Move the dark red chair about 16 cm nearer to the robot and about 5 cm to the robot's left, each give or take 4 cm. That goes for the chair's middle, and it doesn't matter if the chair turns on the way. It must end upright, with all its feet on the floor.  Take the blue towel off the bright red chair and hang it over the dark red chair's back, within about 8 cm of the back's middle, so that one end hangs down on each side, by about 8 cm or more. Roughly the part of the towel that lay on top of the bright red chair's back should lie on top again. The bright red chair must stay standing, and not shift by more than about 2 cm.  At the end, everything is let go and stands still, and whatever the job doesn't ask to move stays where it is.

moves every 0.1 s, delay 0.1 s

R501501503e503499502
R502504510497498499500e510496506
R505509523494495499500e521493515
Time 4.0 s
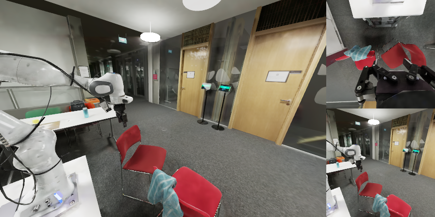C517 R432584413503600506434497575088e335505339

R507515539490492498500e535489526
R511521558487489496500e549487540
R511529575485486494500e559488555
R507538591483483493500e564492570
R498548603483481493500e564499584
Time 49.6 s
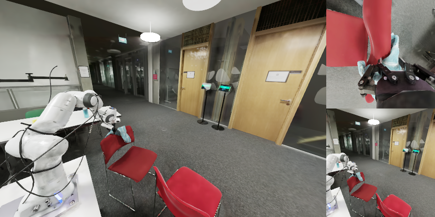C517 R346671527479597510405477522066e357540424

R500499499500500500518
R502500497500500499508
R504501496
R504501496
R504501496
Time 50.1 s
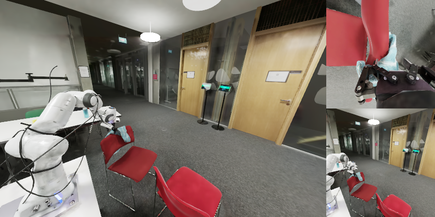C517 R345670527479597511405477521088e357540424

R504501496
R504501496
R503501497
R502500498
R504487497
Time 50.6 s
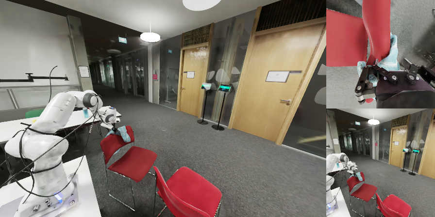C517 R345671526479597510405478522088e357540424

R506474497
R508456495
R509441492
R507432489
R506428487
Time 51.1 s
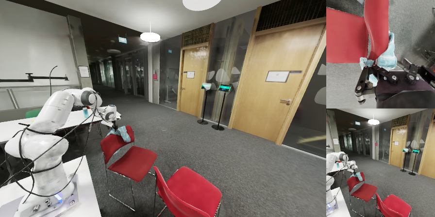C517 R347661528480597512405478521088e357535421

R504434487
R502442487497500500500
R501463488497501500500
R501482489497501500500
R502495490497502500500
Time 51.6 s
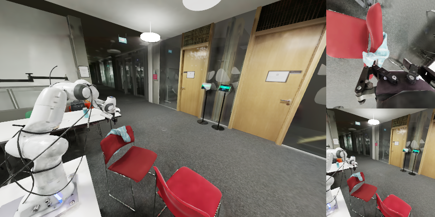C517 R348639527479597513405477520088e357525412

R502501491496502500500
R502500493497502500500
R502498495497501500500
R501498496
R501497498
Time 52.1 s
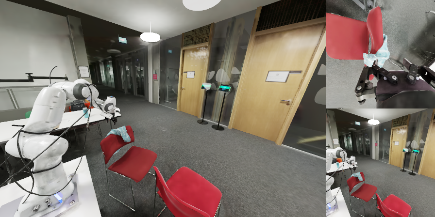C517 R349639525479597511405477521088e357524411

R500497500
R499497501
R498498502
R498499502
R498500502
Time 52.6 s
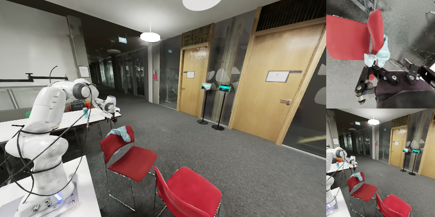C517 R349639524480597510405478521088e357523411

hold
hold
hold
hold
hold
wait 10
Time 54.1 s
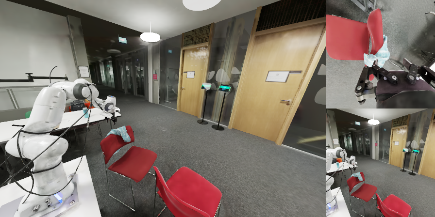C517 R349639525479597510405478521088e357524411

hold
hold
hold
hold
hold
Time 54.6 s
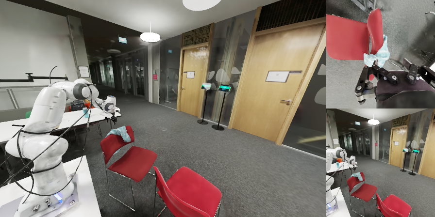C517 R349639525479597510405477521088e357524411

hold
hold
hold
hold
hold
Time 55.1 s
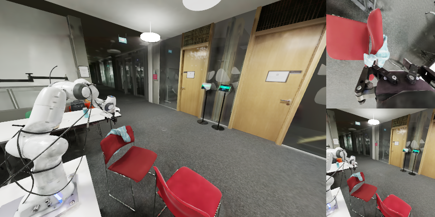C517 R349639525479597510405478521088e357524411

done
